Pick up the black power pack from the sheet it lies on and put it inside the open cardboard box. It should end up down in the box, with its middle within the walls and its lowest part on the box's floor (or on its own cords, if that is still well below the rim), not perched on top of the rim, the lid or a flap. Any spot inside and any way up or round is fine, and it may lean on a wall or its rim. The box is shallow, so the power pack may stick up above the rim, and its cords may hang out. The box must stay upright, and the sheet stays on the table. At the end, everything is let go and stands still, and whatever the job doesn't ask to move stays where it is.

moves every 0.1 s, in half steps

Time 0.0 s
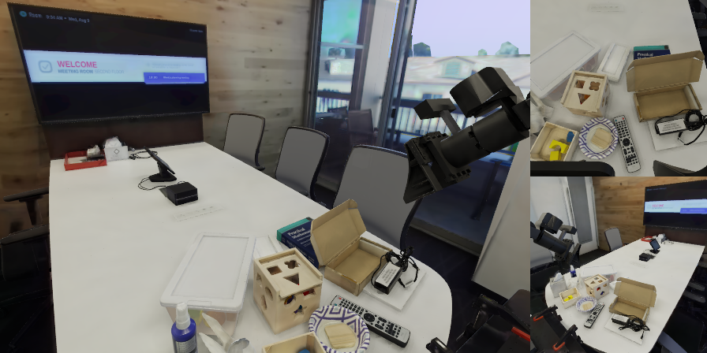C520 R576556381456568558581501559073

R507518515496506501493
R513538529494514500493
R521562542487522500500
R529594546478528496500
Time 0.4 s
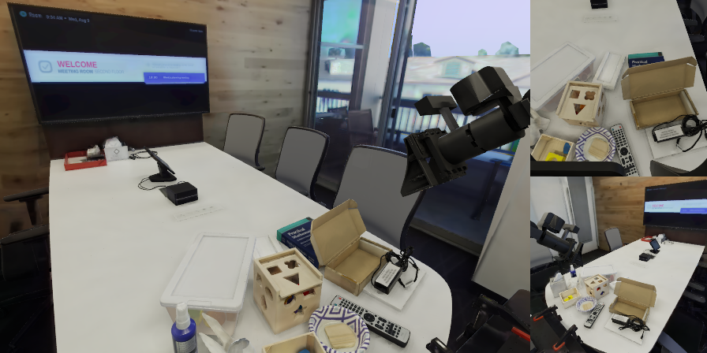C520 R577556386457565563584503554066

R533614544471530494500
R530600529475524495500
R530594529476526497500
R533596534478528496500
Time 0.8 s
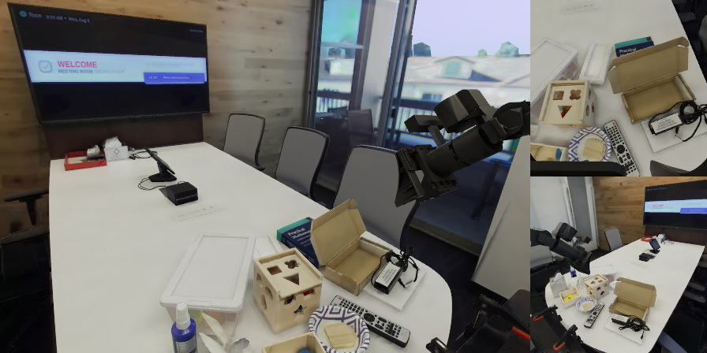C520 R580566394464570562590508543066

R536608541474532496500
R532596524475526495500
R532594522475528495500
R534592529478530496500
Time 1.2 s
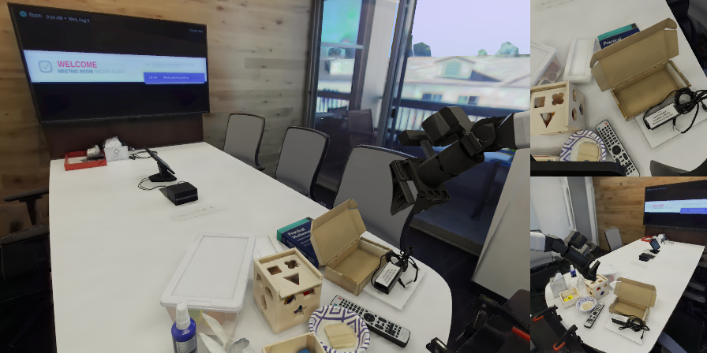C520 R583576400472575560594511531066

R538602536475534495500
R540604540474538496500
R536594543477540499500
R531576545481538500500
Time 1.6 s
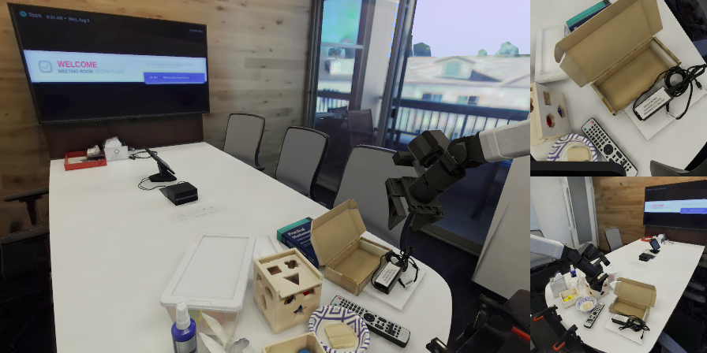C520 R587591406482582554598512514066

R531574547483540499500
R530578549481542500500
R529574539481538500500
R532580536479540500500
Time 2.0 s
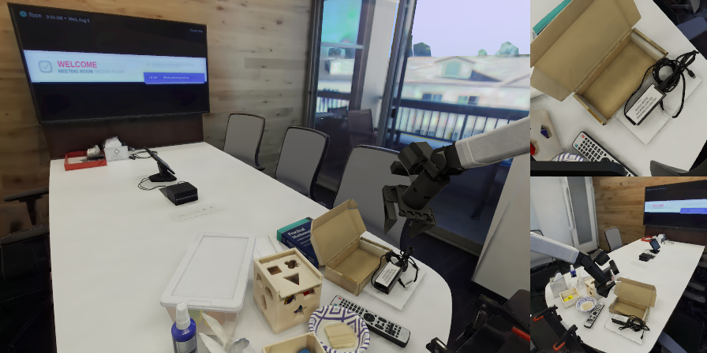C520 R590600414491586550599514495066

R534582536477542499500
R530572529480536498500
R531578526479540498500
R532584528477544499500
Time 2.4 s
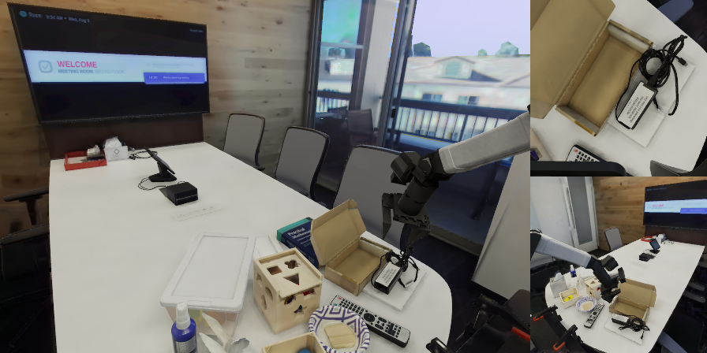C520 R593609420498590543596513477066

R526568523480536498500
R531574518479540498500
R529574518479542498500
R523564520483536499500
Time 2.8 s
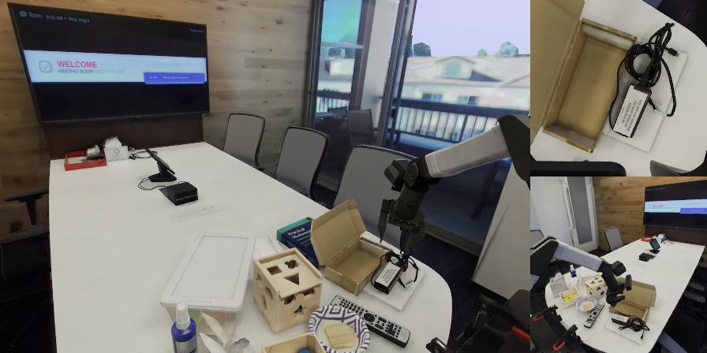C520 R595617425505594534591511459066

R526568511480536498500
R524564509480534498500
R523564512482534497500
R522556504484528496500
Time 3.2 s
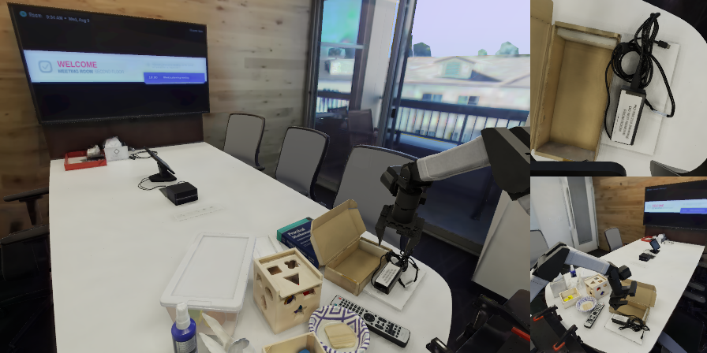C520 R596622429509596526584507446066

R523552499484524496500
R520548498486522496500
R519548500487522498500
R520550496486522496500
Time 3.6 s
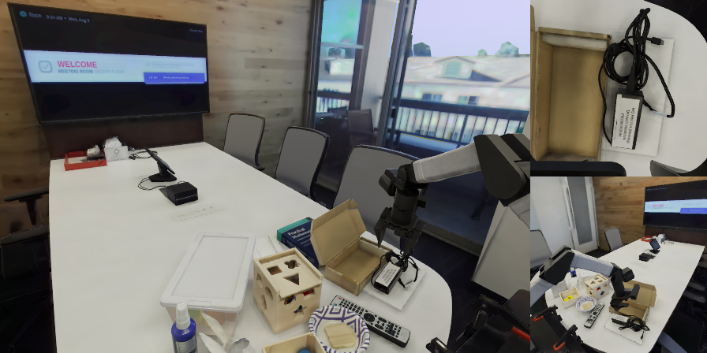C520 R597625430511597522578505438066

R521552494484520496500
R521552494484520496500
R520548492486516496500
R518542490489512497500
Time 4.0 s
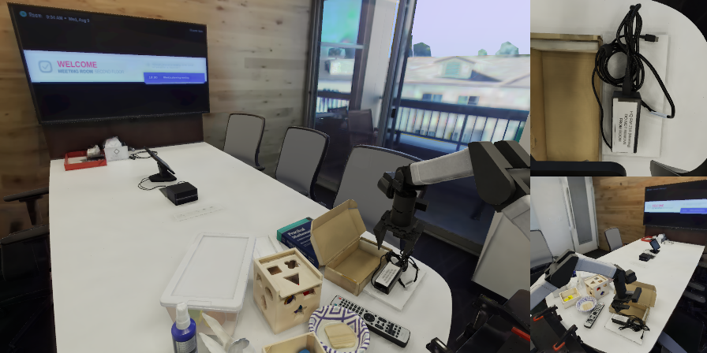C520 R598627432512598518574503433066

R517538486491510497500
R517536486491508497500
R516536485491506497500
R516536485491504497500
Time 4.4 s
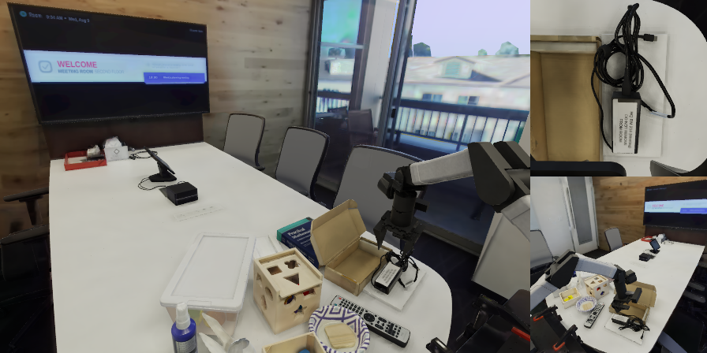C520 R598628432512598517573503431066

R516536485491504497500
R514532485492504496500
R509520489495502497500
R504508492
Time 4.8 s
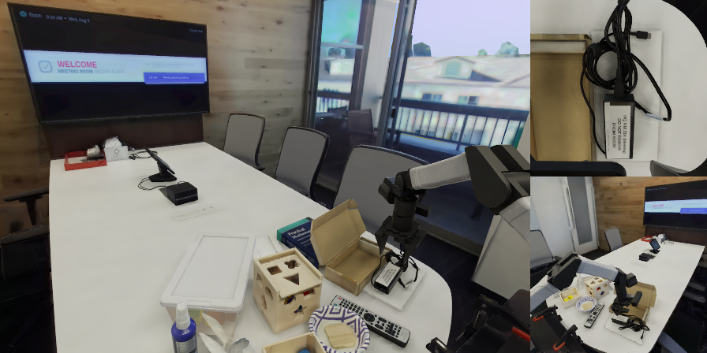C520 R599631431513598514571501430066

R502504493
R502504493
R502504493
R502504493
R501504496
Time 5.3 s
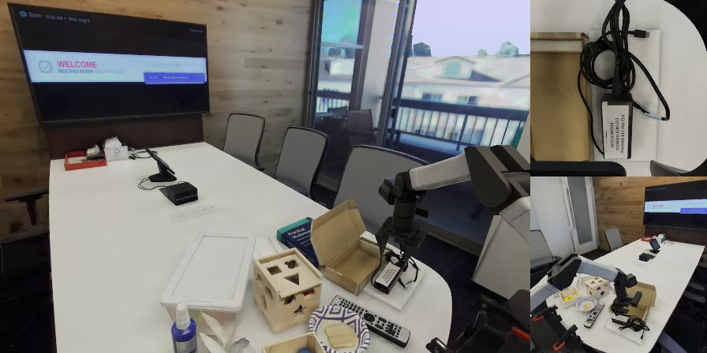C520 R600632430514598514571500430066

hold
hold
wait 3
R501520504
R502540508
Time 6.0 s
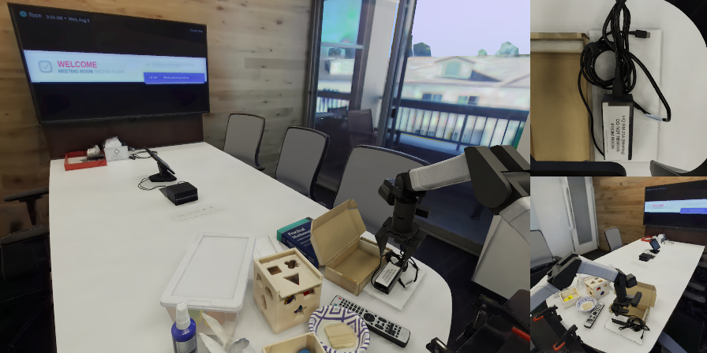C520 R600632430514598514571500430066

R508564504497502499500
R511580501494502500500
R512580505
R509570516
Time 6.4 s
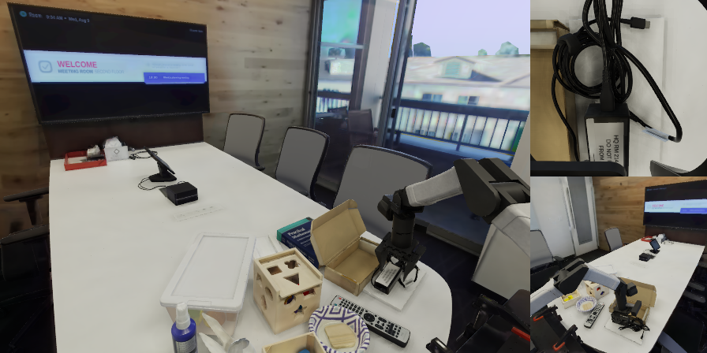C520 R601646429514598511570498429066

R504548526
R508546520
R509532510
R503510516
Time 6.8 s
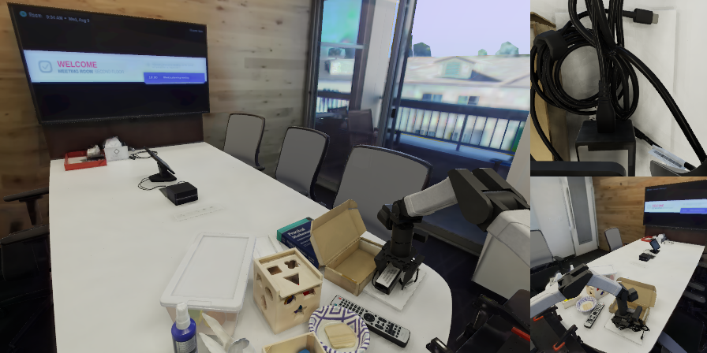C520 R603654430514599510570497429066

R498492521506498500500
R498488521506498500500
R498490521506498500500
R496490522506498500500
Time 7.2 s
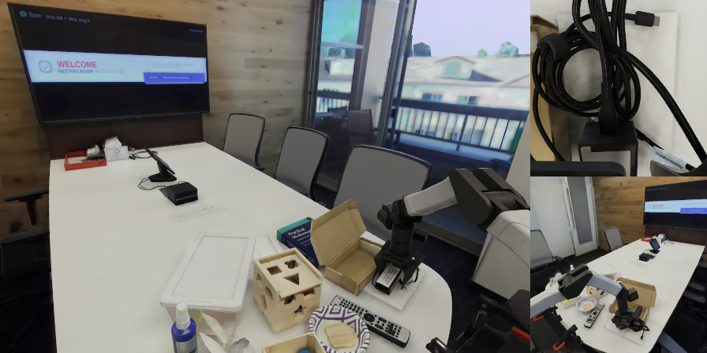C520 R602653431514598511570498429066

R497492518
R500498508
R500502500500498500460
R501504497500498500460
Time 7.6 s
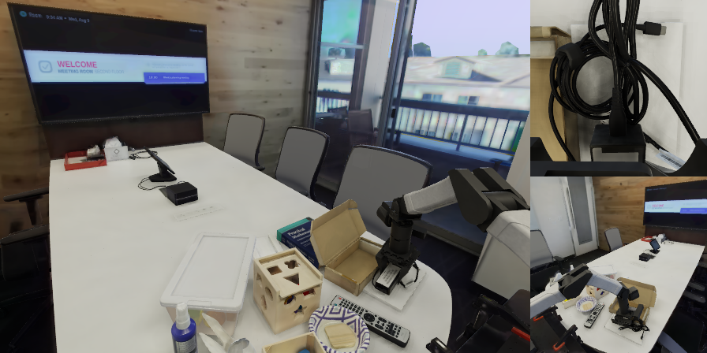C520 R602652433514598513571500429047

R499502498500500500460
R501502496497500499460
R501502496498500501460
R501502496500500500460
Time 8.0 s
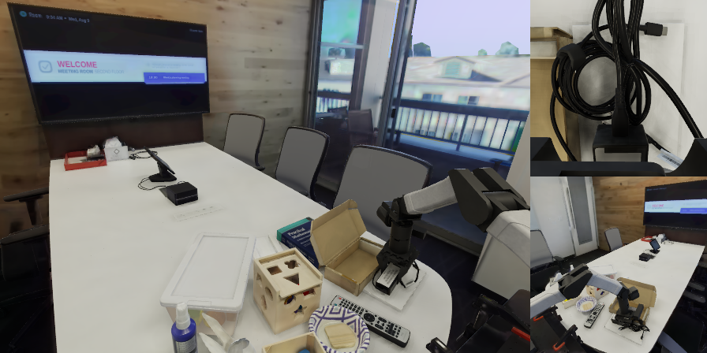C520 R602653433514598513571500429043

R498484507503500501490
R497464518507500502490
R495426518507500502490
R493388519507500502490
R478348532509500501490
R474354552520500502490
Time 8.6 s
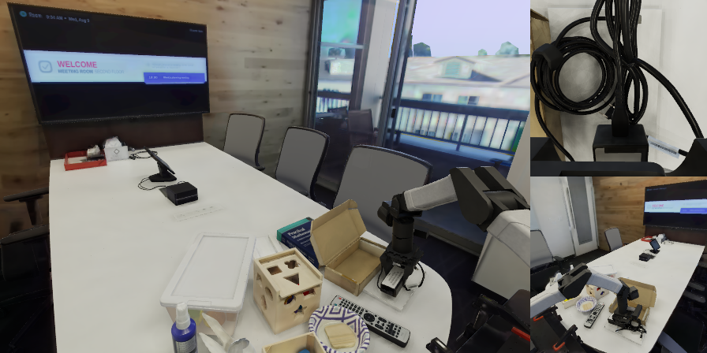C520 R603648428516599504571492430043

R472370573531500505490
R466356565526500504490
R467380548520500504490
R470400545520500504490
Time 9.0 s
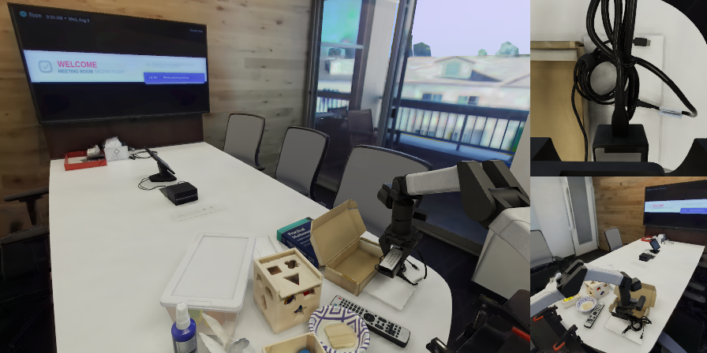C520 R602637434515598509571496430043

R473426534518502505490
R475432527516502504490
R477434526516502504490
R477434526516500504490
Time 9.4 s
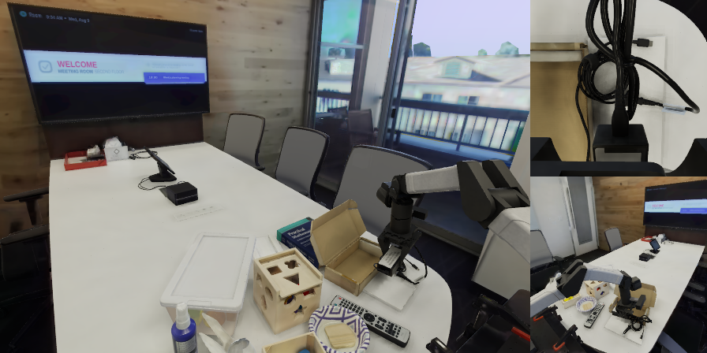C520 R601636434515598510570496429043

R479436525516500504490
R484440524514500504490
R491456519511500503490
R499480509
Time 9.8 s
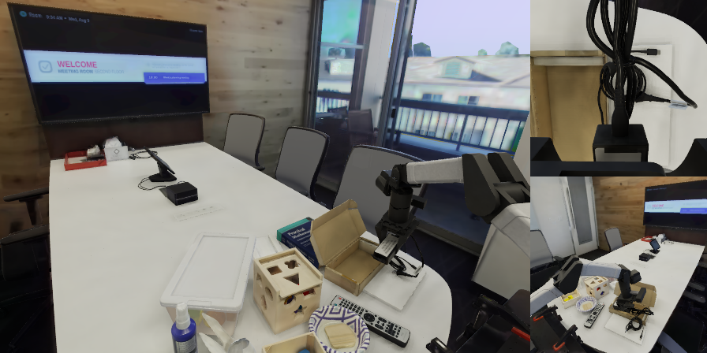C520 R598627438513598517571503429043

R501504497
R502516493
R502516493
R502516493
R502516493
R502516493
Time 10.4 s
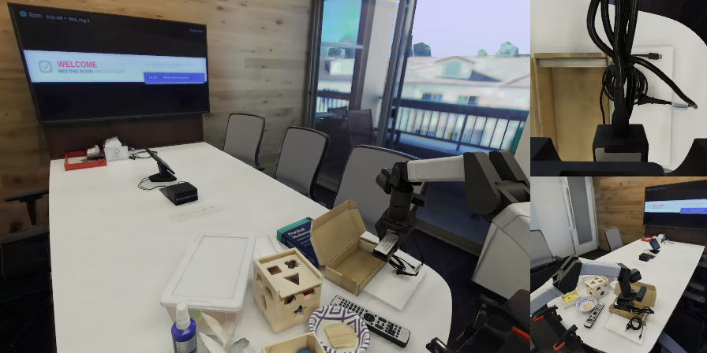C520 R598626439513597518570504429043

R502516493
R504516492
R504514492
R502514493
R503512495
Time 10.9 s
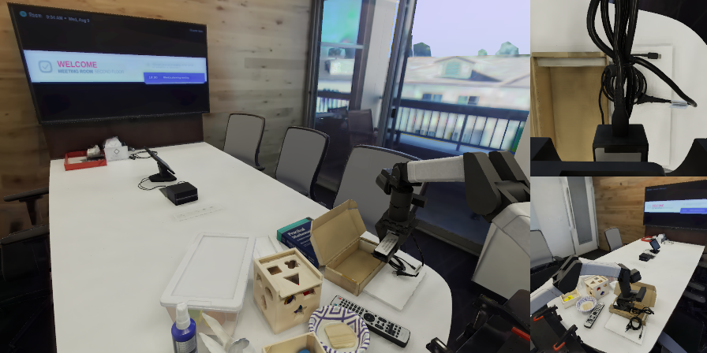C520 R598627438513597518570503429043

R501510496
R501510496
R503510495
R501510496
R501508497
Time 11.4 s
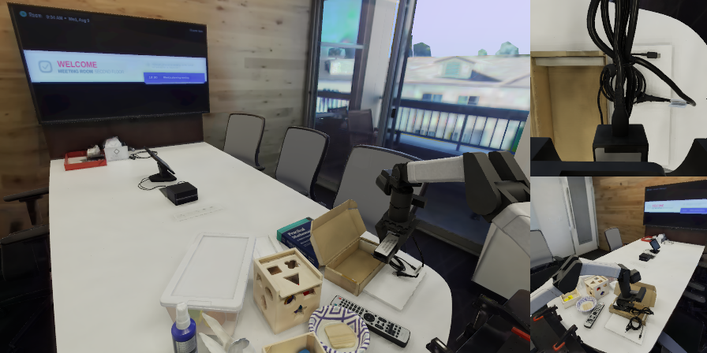C520 R599627438513598517570503429043

R500506500
R502506499
R500504500
hold
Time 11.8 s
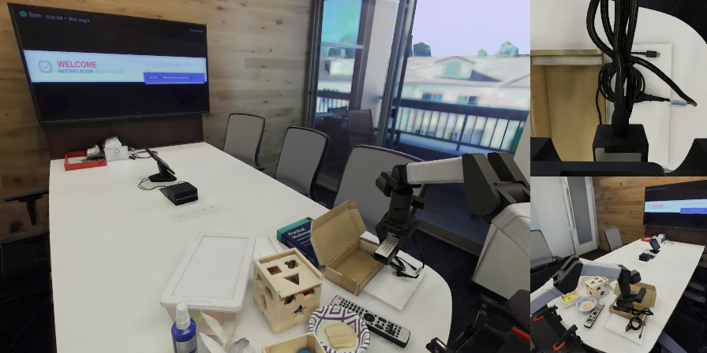C520 R599628437514598517570502429043

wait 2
R481494512501500504490
R459490523504498505490
R434490537511496515490
R412488546520494525490
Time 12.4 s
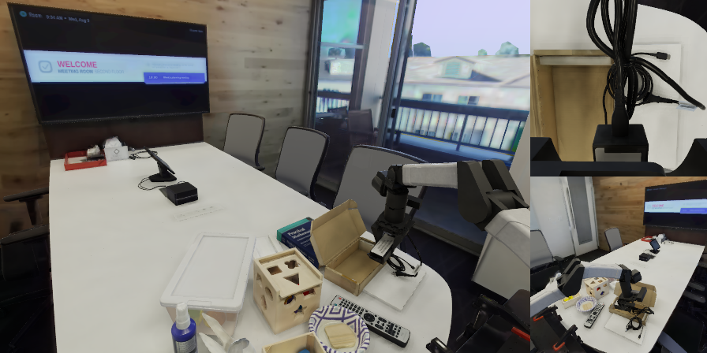C520 R595629441512598519571505430043

R416486539519494528490
R418504534518492530490
R424526532516492531490
R435536520511494528490
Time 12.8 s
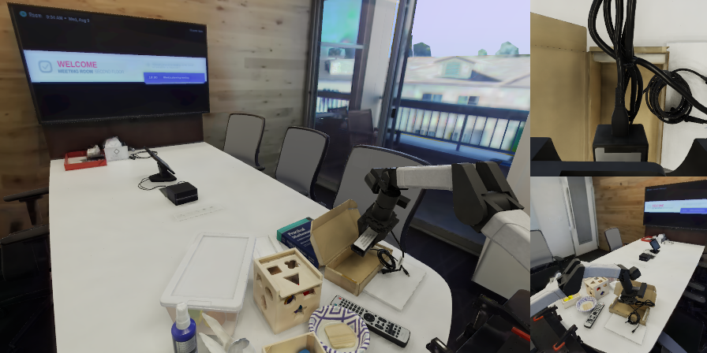C520 R584630450497594534572525435043

R453564491497494518490
R465574481491496511490
R472572484492498507490
R474556491495498506490
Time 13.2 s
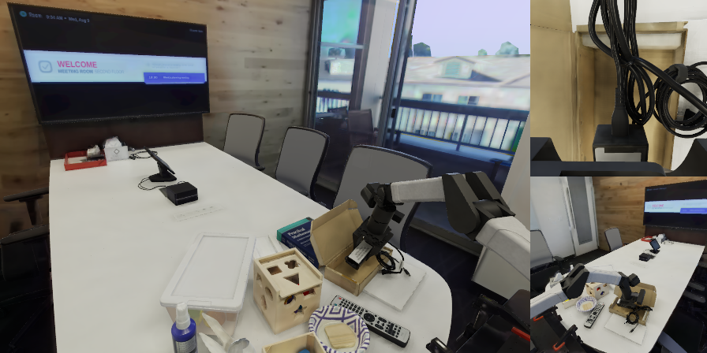C520 R581643448494595530572525435043

R474532504502498508490
R473510513505500509490
R475498514507500508490
R476500511504500507490
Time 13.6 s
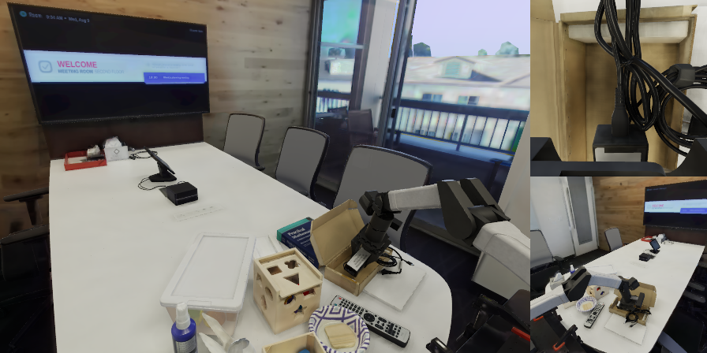C520 R581648448494595530571525435043

R479506506502498506490
R480510504502498506490
R480510502502498506490
R480508502502498506490
